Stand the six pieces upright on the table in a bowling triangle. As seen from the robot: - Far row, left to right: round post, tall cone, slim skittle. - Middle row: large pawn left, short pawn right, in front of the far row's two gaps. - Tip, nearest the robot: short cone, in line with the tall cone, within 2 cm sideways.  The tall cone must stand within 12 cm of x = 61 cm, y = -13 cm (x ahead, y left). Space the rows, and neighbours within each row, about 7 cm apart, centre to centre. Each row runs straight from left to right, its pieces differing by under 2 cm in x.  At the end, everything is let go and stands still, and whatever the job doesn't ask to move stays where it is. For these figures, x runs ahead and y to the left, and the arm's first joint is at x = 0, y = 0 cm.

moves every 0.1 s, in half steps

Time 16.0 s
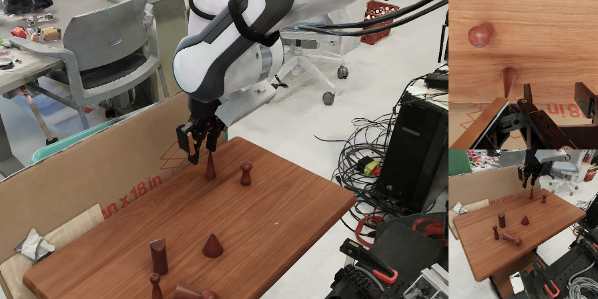C536 R489651452489599508440499420052e563523374

R537486280517468521505
R538482279516468523508
R539482283516468525500
R539488290516468525507
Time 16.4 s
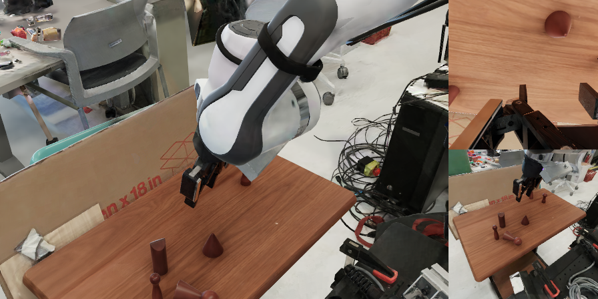C536 R489651421474596512453498412060e569512364

R538494296516468525500
R538526312516470523508
R535558327515472521500
R528570368510478518500
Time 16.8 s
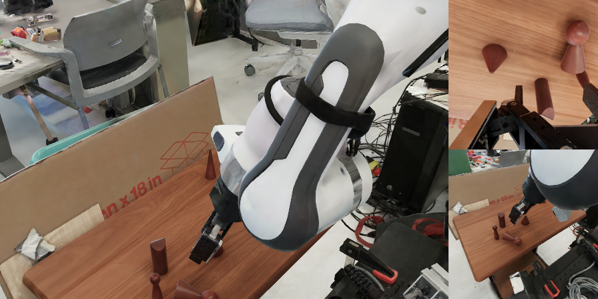C536 R492654394460591514466500406068e572510362

R517572399505482513500
R503552444502488510500
R494530473501492506500
R489512488501494504500
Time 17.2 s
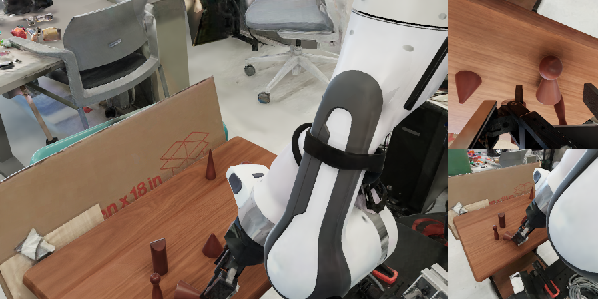C536 R495662384457589514470500405068e568515368

R486502493501494504500
R485496495501496504500
R486498495
R488500495
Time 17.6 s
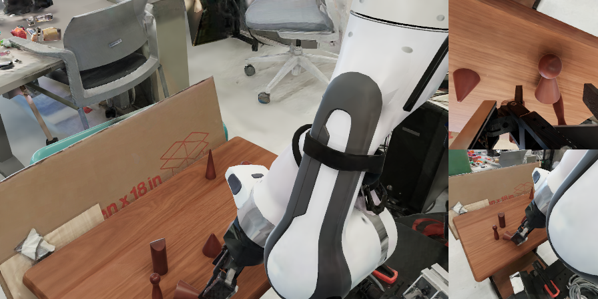C536 R494662384456588514471501404068e567516368

R492502494
R495502495
R497502497
hold
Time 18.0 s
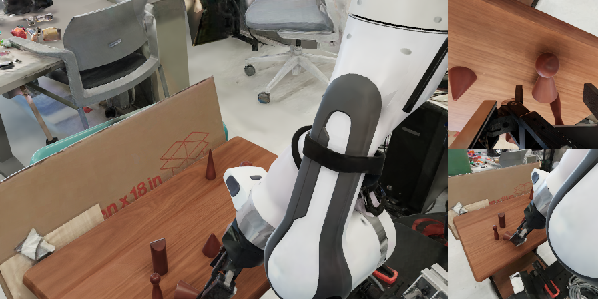C536 R494662384455588514472500404068e567516369

hold
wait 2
R500512500500498500500
R500524500
R500542502
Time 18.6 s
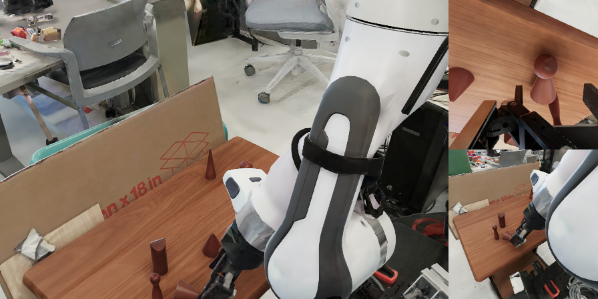C536 R493663383454588513472500404068e566518370

R503556505
R501558506
R499556506
R497544505
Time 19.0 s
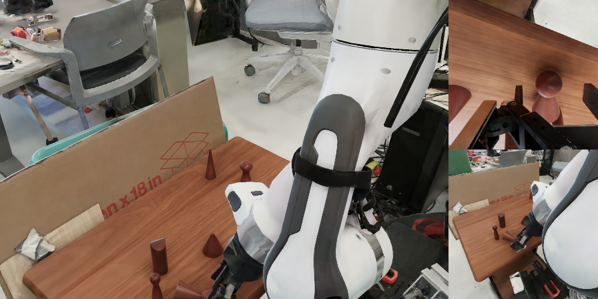C536 R494670383454588512471499404068e563523375

R497530505
R497518507
R498508509
R500502510504496499500
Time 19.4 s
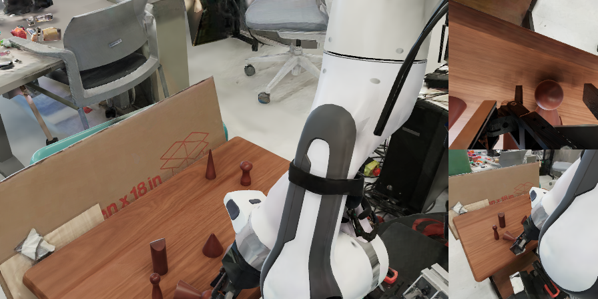C536 R494673383455588511472498404068e561526377

R500498510
R502498508
R503500505
hold
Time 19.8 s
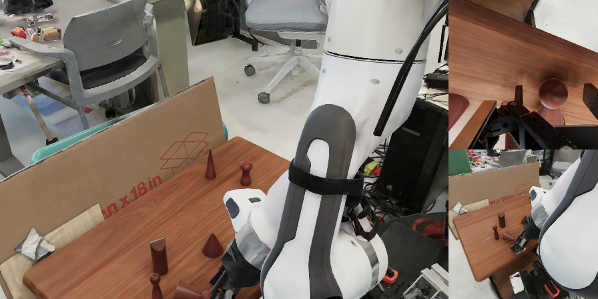C536 R493673384454588512473499404068e561527377

hold
R500498500502498500460
R500498500502500500460
R500498500500500500460
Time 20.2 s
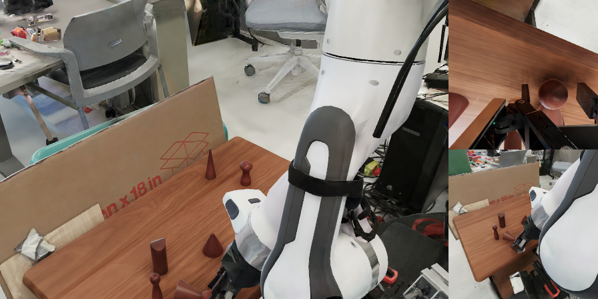C536 R493674384455588512474500404051e560527377

R502498500500500500460
R502498501500502500460
R502498501500502500464
R502498501500500500469
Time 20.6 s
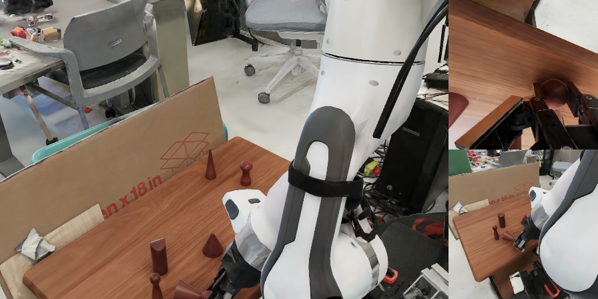C536 R493674384455588513474500404031e560526376

R502498501500500500470
R502498500500500500470
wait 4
R504486499
R508476498
R513448495
R520426491
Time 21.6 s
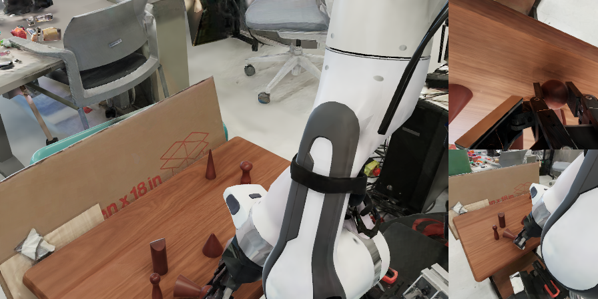C536 R493670385454587514474502403031e562524374

R524412488
R529406485495502497490
R527430485495502495490
R523458486495502495490
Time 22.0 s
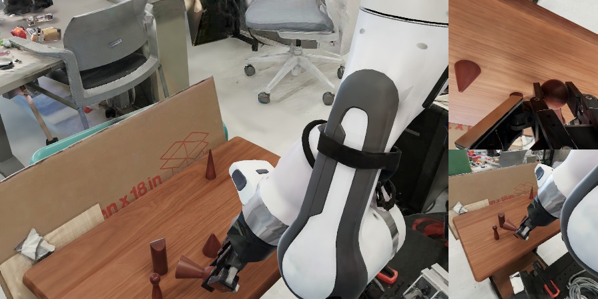C536 R495659385453587514474502403031e570514368

R518482488495502495490
R511496487493502497490
R505502488493502497490
R504502489493502497490
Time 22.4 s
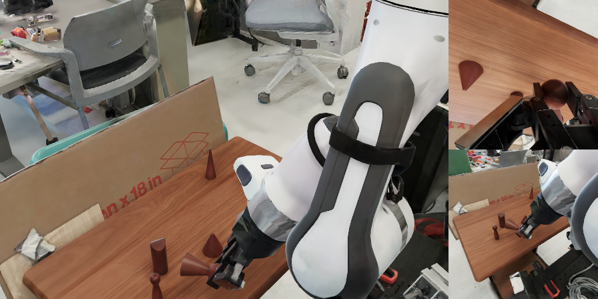C536 R497657384454588514474502404031e572511365

R500500492
R499498494
hold
hold
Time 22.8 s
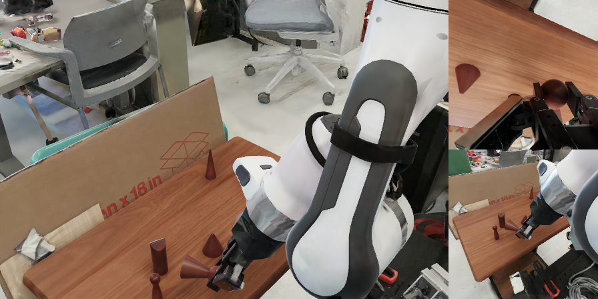C536 R497657383455588513473500404031e572511365

hold
hold
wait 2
R500482502
R500464502
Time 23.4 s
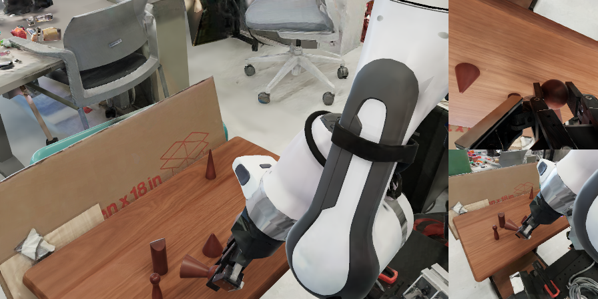C536 R497656383455588512473500404031e574510364

R501424514498494492490
R506390525498490484490
R513394548498484474490
R520410569500480463490e632466483
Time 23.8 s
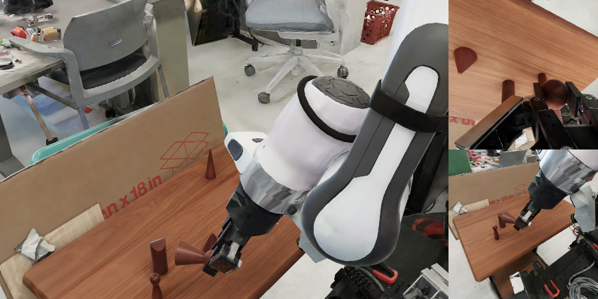C536 R496647382458591507478497402031e584504358

R517434582500476455490e605488516
R504444596499470451490e578504543
R491444609499468453490e553516559
R473448605497470462490
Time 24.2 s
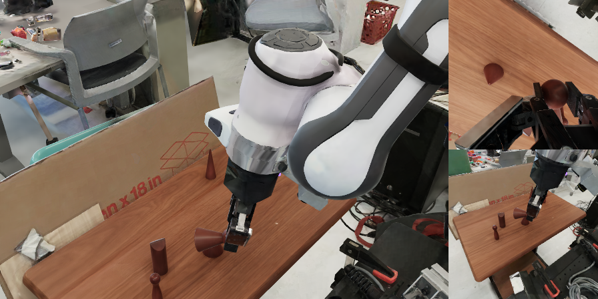C536 R504643393485599505489503401031e592503358

R460458583495468468490
R457474563491468471490
R458488555491468471490
R457494553491468471490
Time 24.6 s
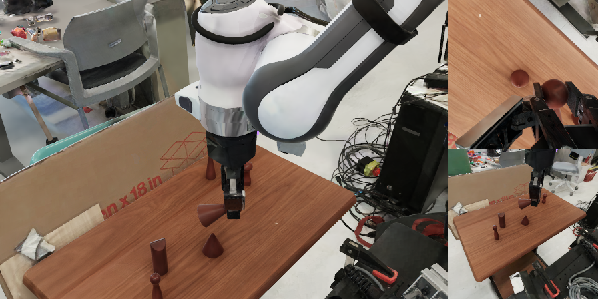C536 R504639405505600505503505400031e591506366

R457500553491466469490
R459504555493466469490
R459510555493468469490
R459514555495468468490
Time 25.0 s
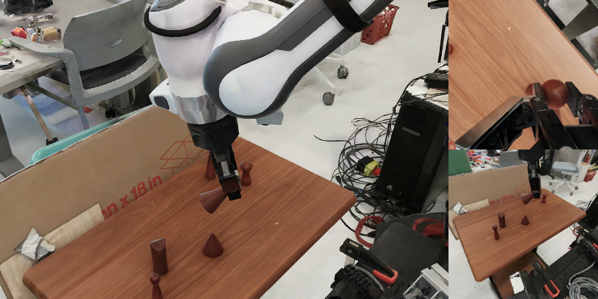C536 R505637414525596510517506402031e586512374

R461518552494468466490
R463520552496468466490
R463524552496468466490
R465526551498468466490
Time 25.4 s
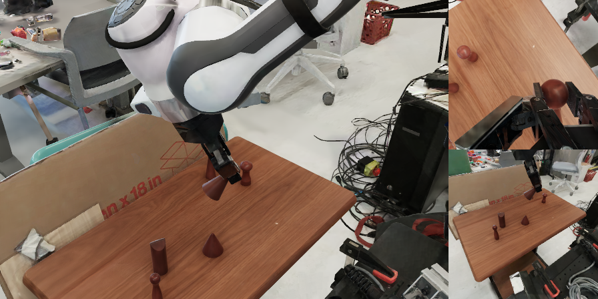C536 R504635423541589519531506405030e578518379

R467528553500468465490
R469530552500468465490
R469532551502468465490
R471534550503470462490
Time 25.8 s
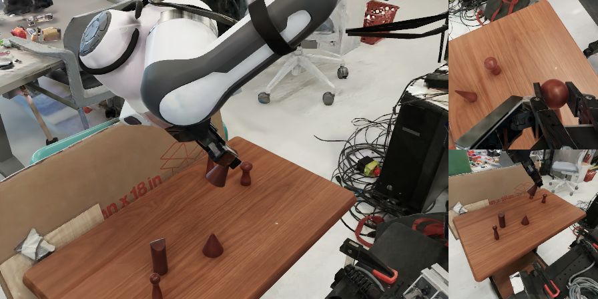C536 R504634433554578532544506410030e569525381

R473536550503470462490
R473538550506470464490
R475538549506470464490e426562499
R477538549508470463490
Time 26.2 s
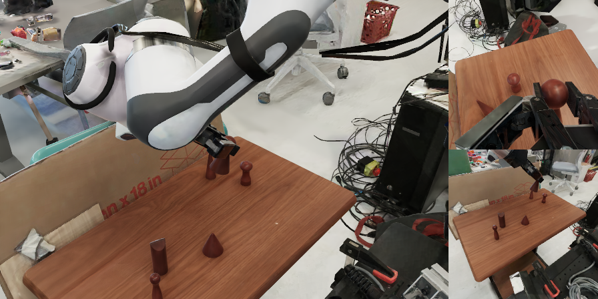C536 R504634442561564546556507417030e562530382

R478538548510470463490
R478536548512470462490
R481538541510472465490
R482540537509474469490
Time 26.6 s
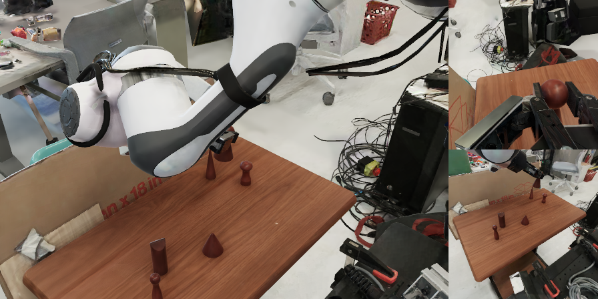C536 R503633451563547561567507426030e556535381

R482546521502482475490
R483550508498488482490
R485576497492492485490
R484602493489494490490
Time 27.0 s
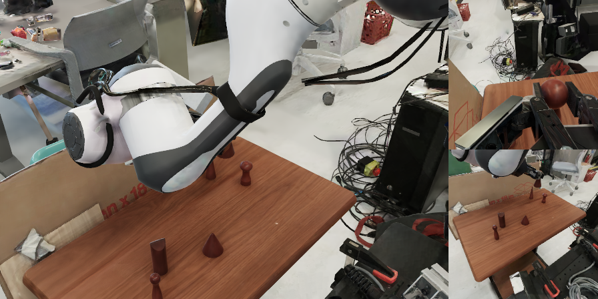C536 R503635455563540567571506430030e553538381

R485628489488496491490
R485648489488496493490
R483644488490496494490
R481634488491496498490
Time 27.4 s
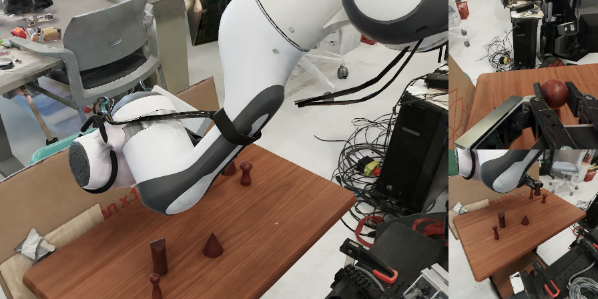C536 R504647455564539567571503430030e550545383

R478610487492496500490
R478588487490496500490e468550493
R479568489490496500490
R480558486490496500490
